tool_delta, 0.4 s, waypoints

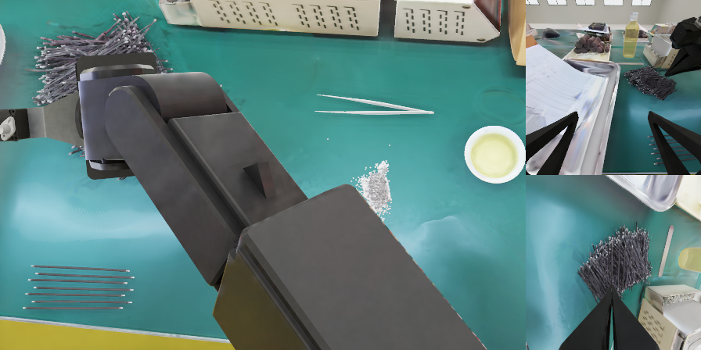R -207 744 252, -25 91 32, -4 -35 94, 0. L -384 718 130, 10 38 92, 99 0 -10, 99. Camera 813, -10 96 25, 100 10 0

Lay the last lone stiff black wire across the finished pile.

R492504523500496501499 L500502500
